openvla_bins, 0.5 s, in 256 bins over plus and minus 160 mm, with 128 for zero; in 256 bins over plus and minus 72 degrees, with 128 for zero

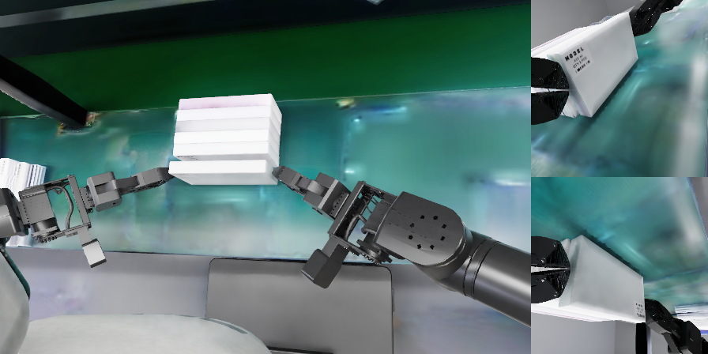R 23 -7 736, -62 -32 72, -58 -44 -69, 0. L -191 -9 792, 85 -27 45, -39 25 89, 0. Camera 771, -23 -24 -94

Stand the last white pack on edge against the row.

130 118 140 127 127 128 0 130 118 139 127 128 129 0
